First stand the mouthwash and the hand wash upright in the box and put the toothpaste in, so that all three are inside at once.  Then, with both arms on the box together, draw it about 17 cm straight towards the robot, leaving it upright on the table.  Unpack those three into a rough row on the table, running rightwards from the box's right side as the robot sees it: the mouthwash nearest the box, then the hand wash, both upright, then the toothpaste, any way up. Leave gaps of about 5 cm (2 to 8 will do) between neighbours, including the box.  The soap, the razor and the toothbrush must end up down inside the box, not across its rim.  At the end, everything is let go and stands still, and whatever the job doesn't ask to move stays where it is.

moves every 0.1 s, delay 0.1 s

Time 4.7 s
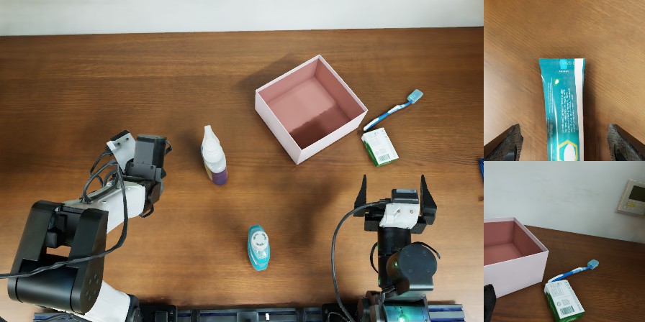C568 R573680314513505599596475489099 L434723337458575551580504560056

L499507501
L499508501
L500507500
L500504500
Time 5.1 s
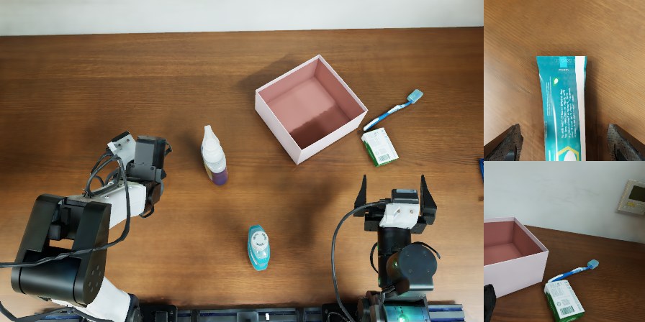C568 R573680314513505599596475489099 L433725338458575551580504560056

hold
hold
hold
L500502499500501500460
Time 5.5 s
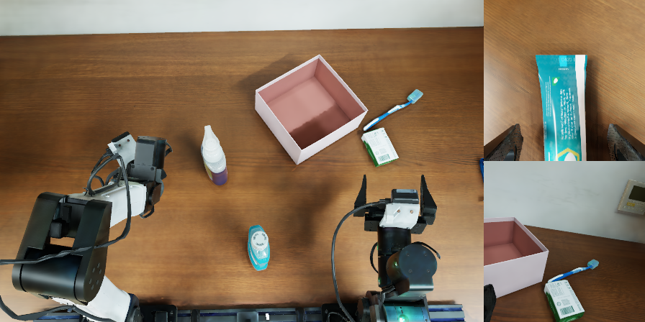C568 R573680314513505599596475489099 L433725338458575551580504560056

L500502499500501500460
L500502498499501500475
L500502498499500500481
L500496499499500500481
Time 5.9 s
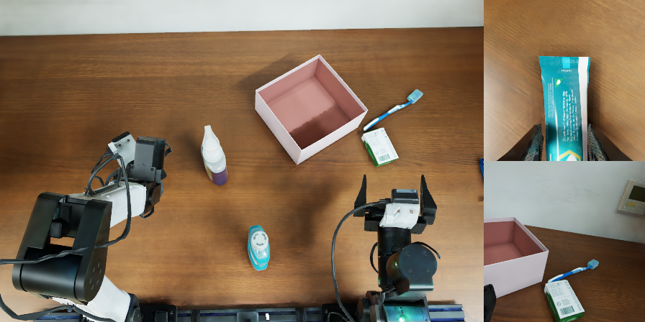C568 R573680314513505599596475489099 L433725338458575552580503560030

L500490499500500500481
L500481500
L500473502
L501463507503500500490
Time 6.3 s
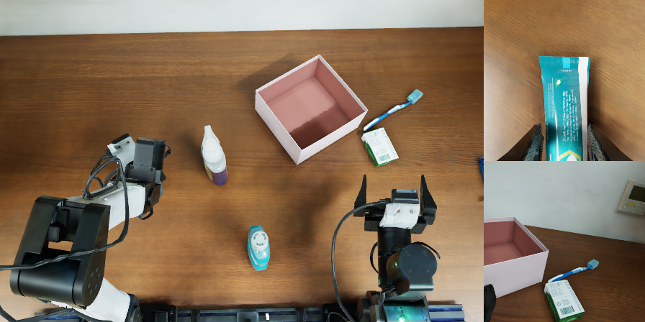C568 R573680314513505599596475489099 L433725335458577548580507559030

L502452514506500499490
L503455520510500499490
L503464521511499499490
L502475516508499499490
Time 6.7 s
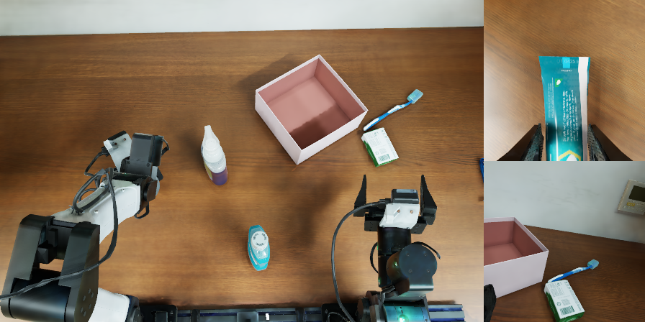C568 R573680314513505599596475489099 L433719334458578546580509559030

L502478515507499500490
L502478516508499499490
L502478516508499499490
L501481512507499500490
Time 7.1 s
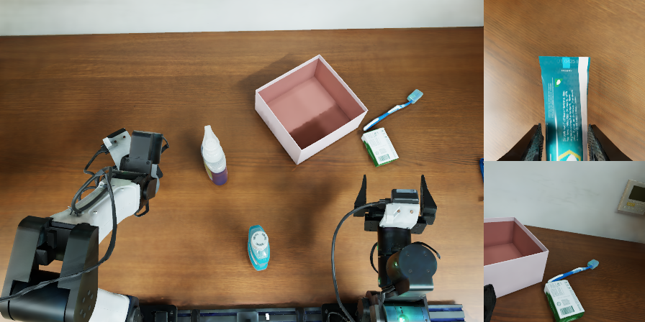C568 R573680314513505599596475489099 L433717335458578547580508559030

L501487507505500500490
L500494503
L500498501
hold
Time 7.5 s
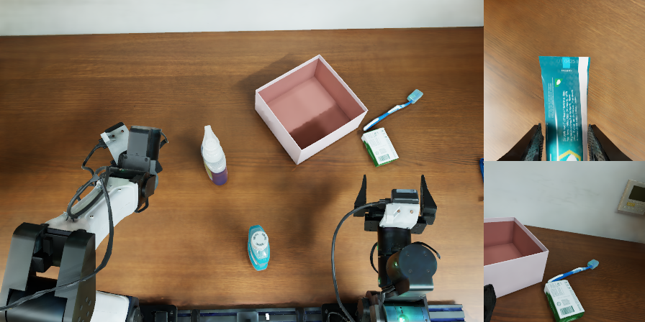C568 R573680314513505599596475489099 L434714337459576550581504559030

hold
L507489503
L514480505501501502490
L525466510502503502490
L533457513503506501490
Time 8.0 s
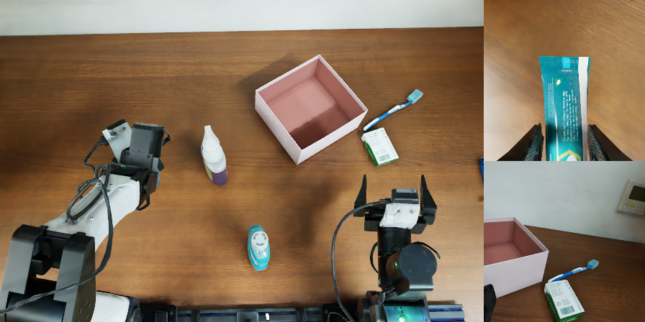C568 R573680314513505599596475489099 L436710338458576550581506558030

L540453516503511499490
L545451517502515498490
L549453517501519498490
L552456517500523499490
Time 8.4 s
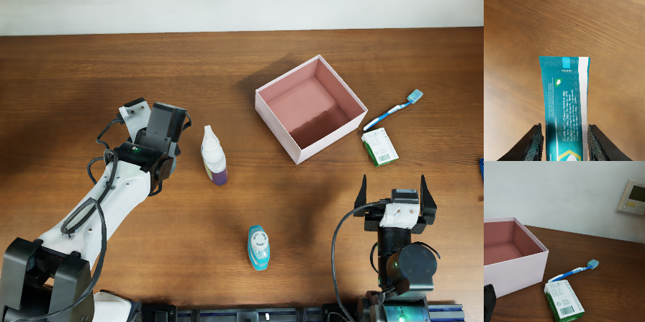C568 R573680314513505599596475489099 L449694343465575557587505548030

L553462516498526500490
L554468515497528501490
L552480514496527501490
L550492512495525502490
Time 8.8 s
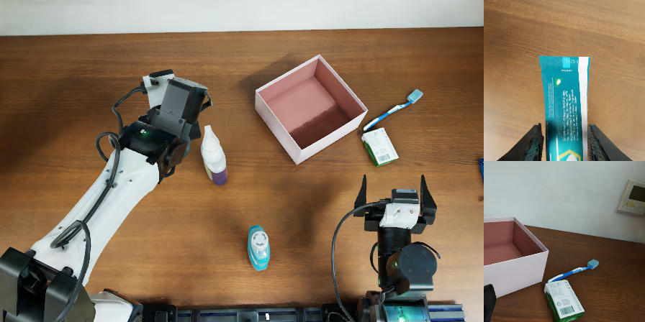C568 R573680314513505599596475489099 L465677349480572567596501527030

L543502508493522503490
L544505508494522503490
L546506510495523502490
L544507509496521502490
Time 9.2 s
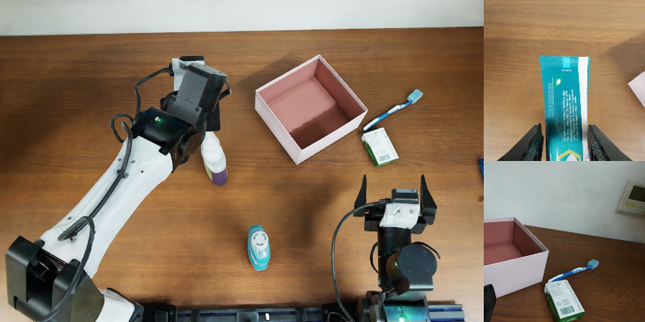C568 R573680314513505599596475489099 L478672352493572569600503507030

L546510510496522501490
L548512511497523501490
L546513510497522501490
L547518508497522502490
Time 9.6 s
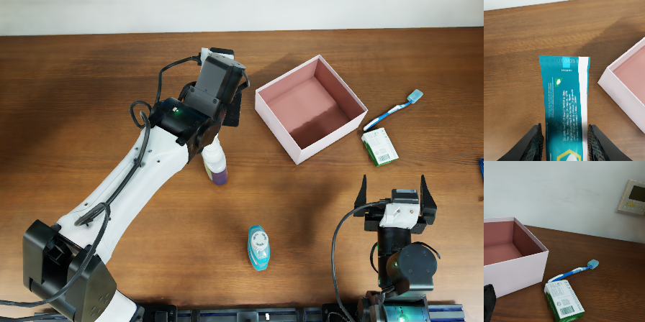C568 R573680314513505599596475489099 L490671356506572569599503489030

L549520509497523502490
L545520508497522502490
L545523507497522502490
L547524507497523501490
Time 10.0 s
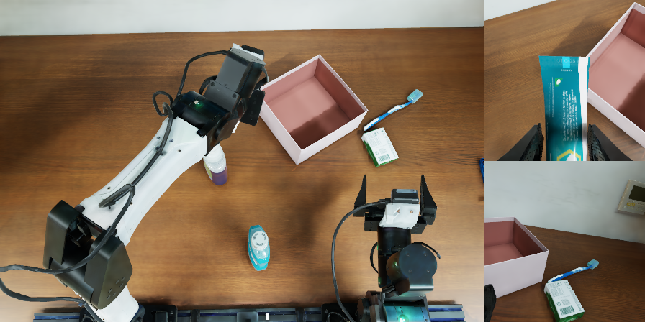C568 R573680314513505599596475489099 L502674359517572567596504471030

L546523506497522501490
L547526505497523501490
L549526505497523501490
L549525505497523501490
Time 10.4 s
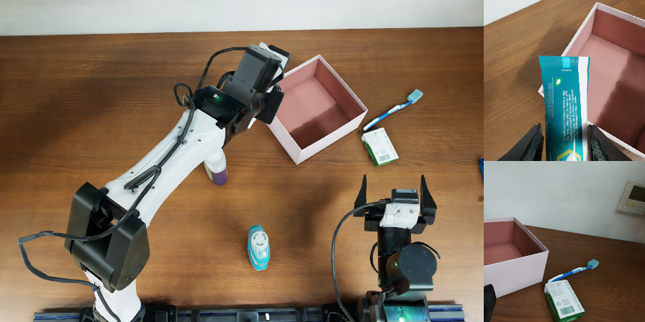C568 R573680314513505599596475489099 L514678362528572563589505455030

L550527504497523501490
L550529504497522501490
L548529503497521502490
L548530502497521502490
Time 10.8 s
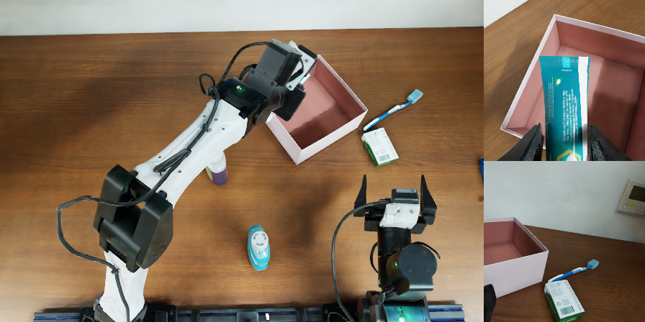C568 R573680314513505599596475489099 L527682365538572557579506440030

L548531502496520502490
L539528500496517501490
L535534500497517500490
L533539501497516500490
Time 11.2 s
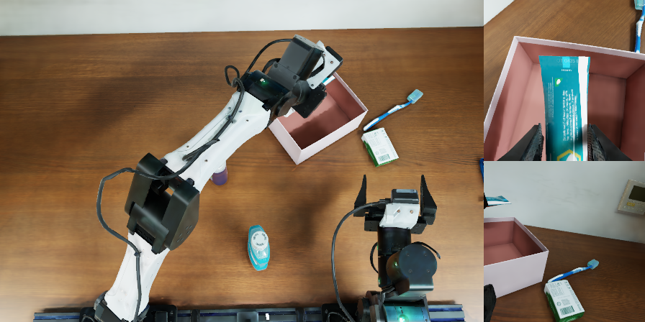C568 R573680314513505599596475489099 L540687368546573551570506429030

L528549499496515501490
L522558495495514502490
L515549492495511502490
L511546492496509502490
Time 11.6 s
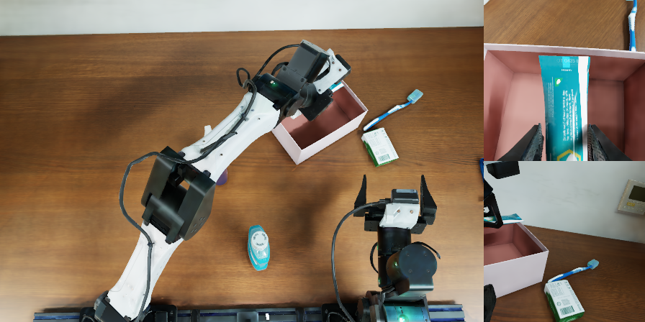C568 R573680314513505599596475489099 L546696370550573547563507422030

L510547491496507501490
L507547489494506502490
L505556486492506504490
L505555486492506504490
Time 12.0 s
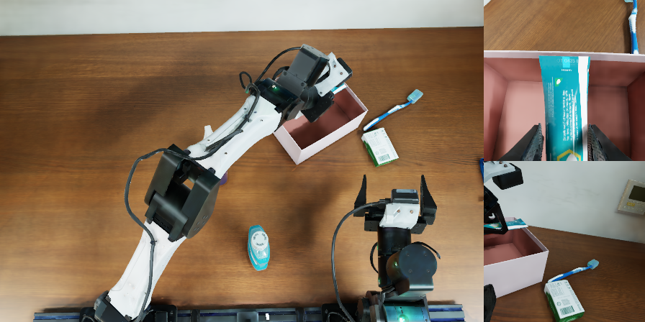C568 R573680314513505599596475489099 L548700372552571548561508421030

L504551486493506503490
L502548488493505503490
L501545490493504503490
L500543491494504503490
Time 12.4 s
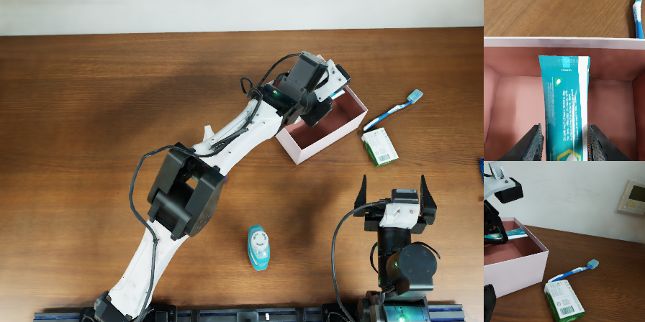C568 R573680314513505599596475489099 L548705372552571547561508421030

L499541491494504503490
L498541491494504503490
L497541492494503503490
L497543493494503503490
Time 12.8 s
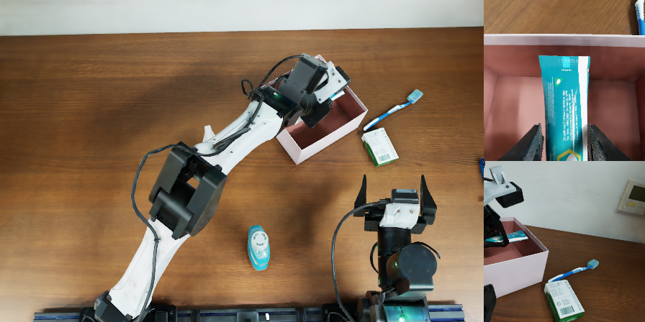C568 R573680314513505599596475489099 L548707372553571547561508421030

L497542491493503503490
L497540491493503503490
L497538490493504503490
L497536491493504503490
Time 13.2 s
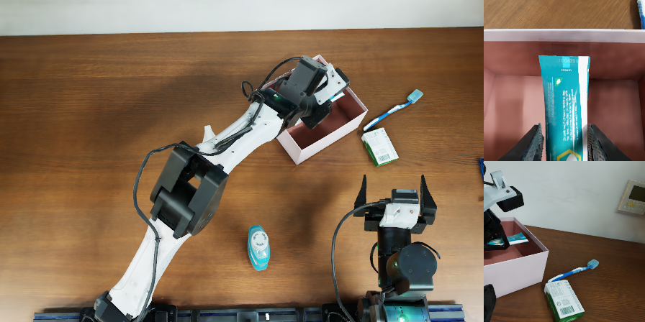C568 R573680314513505599596475489099 L549709373553571547561508421030

L497536491494503503490
L497535491494503503490
L496530492494503502490
L498518494496502501490
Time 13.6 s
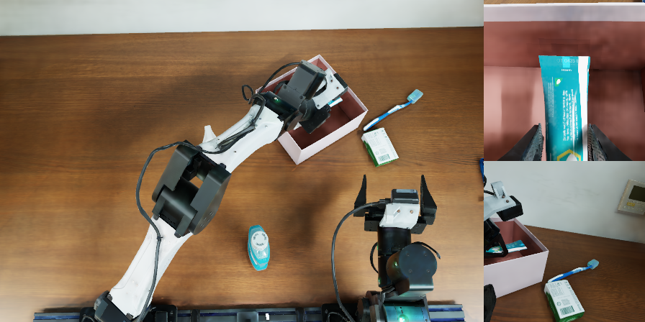C568 R573680314513505599596475489099 L548715371552573544560506420030

L499505498
L499498501
L499497502
L499497502
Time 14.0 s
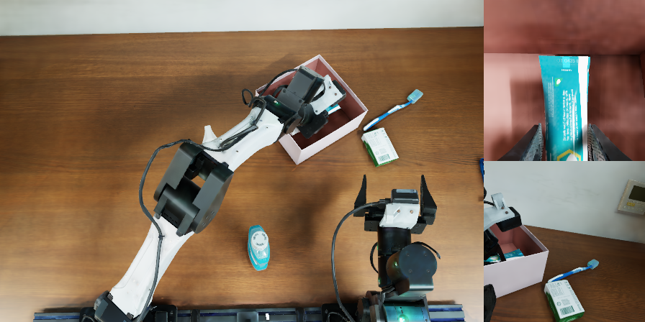C568 R573680314513505599596475489099 L548718370552575541558505419030

L500497501
L500497501
L500497500
L500497500
L500498500
L500497500
L500497500
L500497500
L500497501
L500497500
L500497501
L500497501
L501497501
L500497501
L501499501501500500516
L501500501501500500516
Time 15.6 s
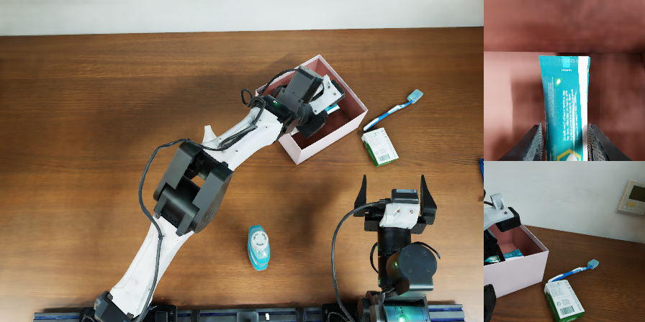C568 R573680314513505599596475489099 L547718370552575541558504419031

L500500501501500500513
L500501500
L496492498500497500500
L493483496500494499500
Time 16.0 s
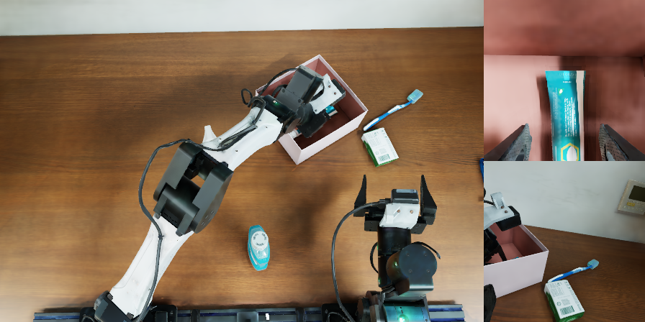C568 R573680314513505599596475489099 L548718370552574542558505419045

L488468494501489498500
L487451495503485496500
L483442492505480495500
L480443487505476494500
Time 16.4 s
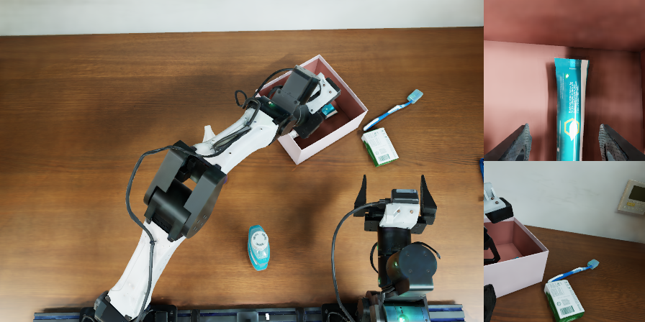C568 R573680314513505599596475489099 L543711368549574546565504425045

L475455481504473495500
L475465475503472495500
L474478471503471496535
L471486470504470496535
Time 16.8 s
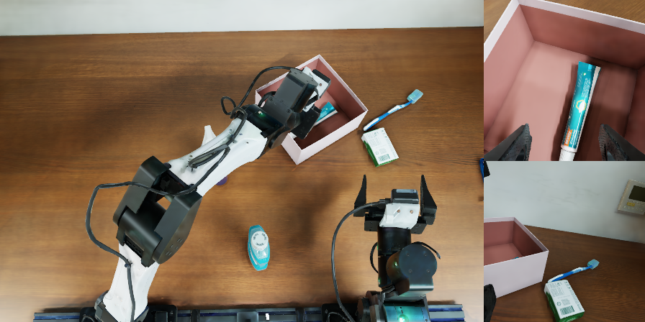C568 R573680314513505599596475489099 L535697362539569560582504442054

L470492469504470496517
L468495469505469496500
L468495469506469496500
L467494469507469496500
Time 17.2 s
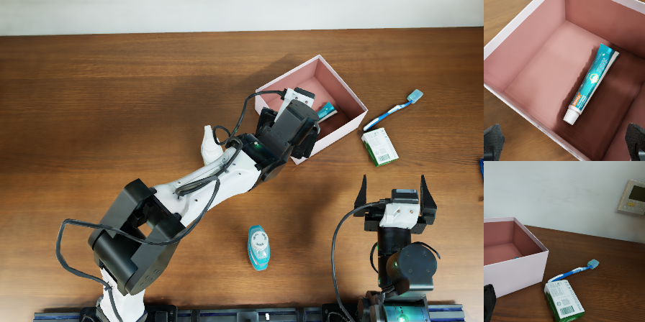C568 R573680314513505599596475489099 L526696351524567571594503466080

L466493470508468497500
L465492469508468497500
L463492468508468498500
L463490468509469498500
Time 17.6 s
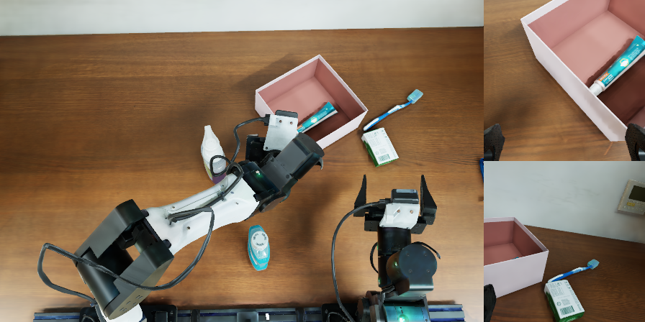C568 R573680314513505599596475489099 L517696340503564577600504493080

L473489480509476497500
L475487481510478496500
L473487477509478498500
L472485471509479499500
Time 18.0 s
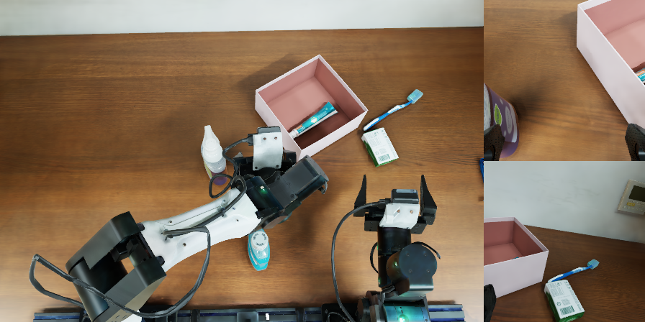C568 R573680314513505599596475489099 L508694332485561578599505516080

L476481473511479497500
L486480485512484494500
L490478490512486493500
L491478491511489494500
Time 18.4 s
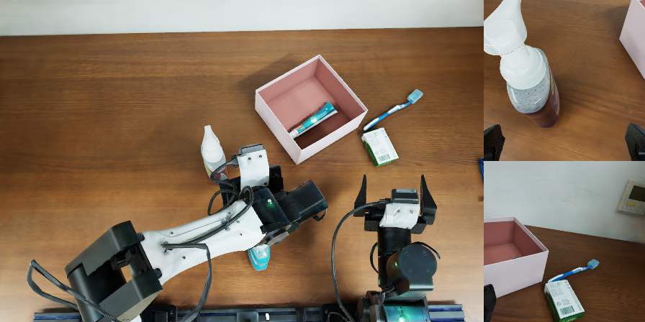C568 R573680314513505599596475489099 L499693323469558575594508532080

L492478491510491495500
L494480495510492495500
L493484498509494496500
L495486500508495497500
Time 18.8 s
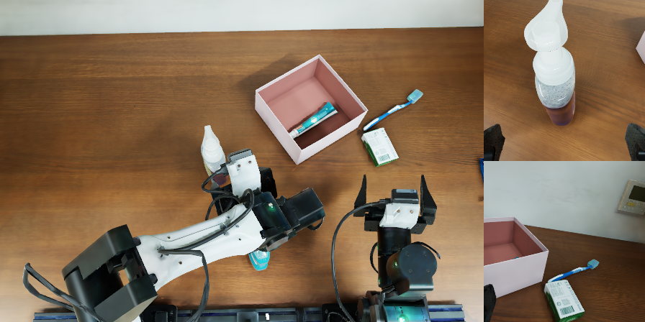C568 R573680314513505599596475489099 L494691320463556575591505541080

L495488500506497498500
L494492502505498500500
L494495503504499501500
L493498504504499502500
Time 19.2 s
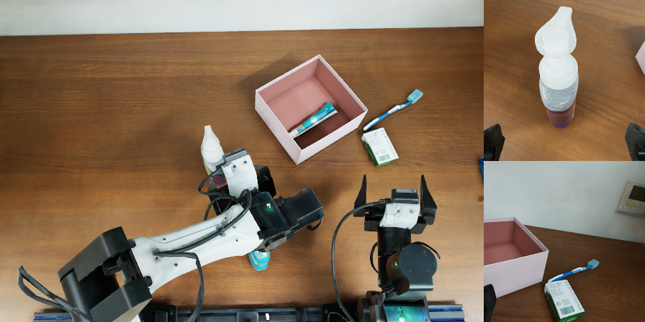C568 R573680314513505599596475489099 L493689319463555575590500544080

L491500505503499503500
L491499505503500504500
L493497503502500504500
L494495502502500504500
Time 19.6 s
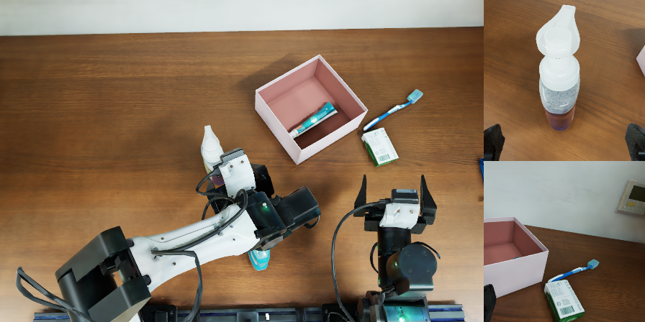C568 R573680314513505599596475489099 L493691320464555575590498544080

L495495502502500504500
L495495502502500504500
L495495502502500504500
L495496501502500503500
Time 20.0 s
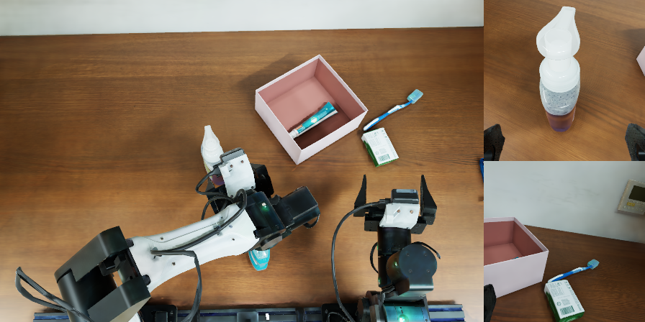C568 R573680314513505599596475489099 L492690321463554576590499544080

L496497500502500503500
L497498500
hold
hold
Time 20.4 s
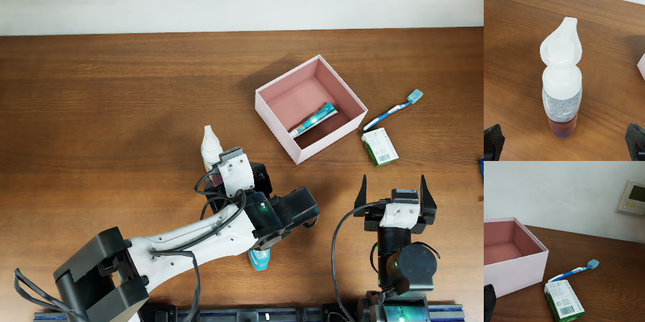C568 R573680314513505599596475489099 L492689321462552577590499544080

hold
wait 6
L497506506
L493511513
L488515522
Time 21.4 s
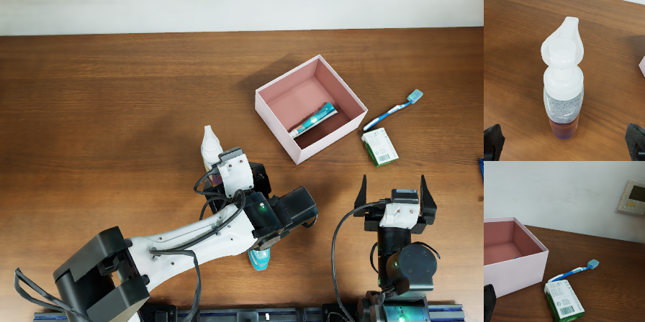C568 R573680314513505599596475489099 L491690322462551577590499545080

L485517526498502501500
L484519527496503503500
L484521526495504504500
L489519522495504504500
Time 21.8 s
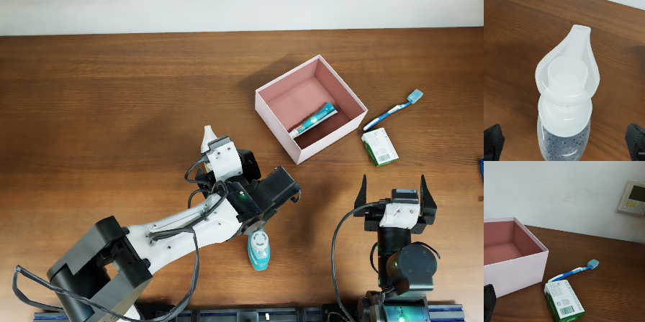C568 R573680314513505599596475489099 L486695332462550578588495547080

L492519518494504504500
L498516510494504503500
L501515504494504503500
L504513501496503502500
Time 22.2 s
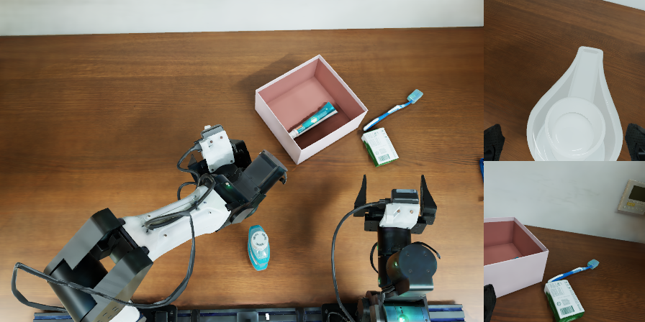C568 R573680314513505599596475489099 L482697337461550578589498545080

L504511501497502500500
L504511501497501500500
L504511501497501500500
L503508501498501499460
